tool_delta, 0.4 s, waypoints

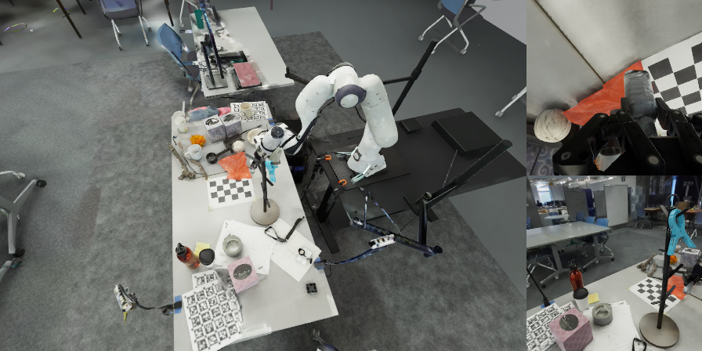R -63 1173 856, -39 92 10, -29 -2 -96, 37. Camera 1298, 0 83 55, 100 0 0

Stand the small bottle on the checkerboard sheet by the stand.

R489567525491501474463
